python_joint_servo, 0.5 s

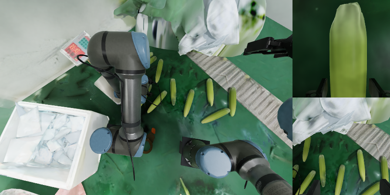R joints -72 -55 -110 -78 84 16, 377 -300 672, 48 2 -88, 1 -100 -2, 88. L joints -87 -141 -134 4 91 21, 397 142 23, -1 0 -100, -32 -95 0, 65. Camera 77 4 1003, 28 12 -95, 16 -98 -8
right.servo_j([-1.259, -0.953, -1.926, -1.363, 1.465, 0.276])
right.gripper.move(0.088)
left.servo_j([-1.519, -2.462, -2.338, 0.065, 1.595, 0.373])
left.gripper.move(0.065)

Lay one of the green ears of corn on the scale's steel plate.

left.servo_j([-1.519, -2.439, -2.348, 0.058, 1.596, 0.372])
left.gripper.move(0.022)
